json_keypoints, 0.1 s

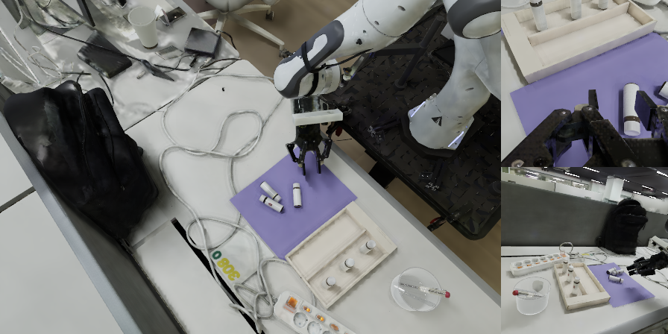R 413 -149 102, 44 70 -57, 85 -53 0, 43. Camera 847 67 1041, -29 -33 -90, -76 65 1
{"arm": {"points": [360.3, -232.8, 169.8, 386.2, -132.2, 101.9, 439.3, -165.7, 101.6]}}

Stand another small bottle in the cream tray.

{"arm": {"points": [349.6, -275.1, 166.1, 386.9, -179.6, 96.4, 435.1, -218.8, 96.2]}}
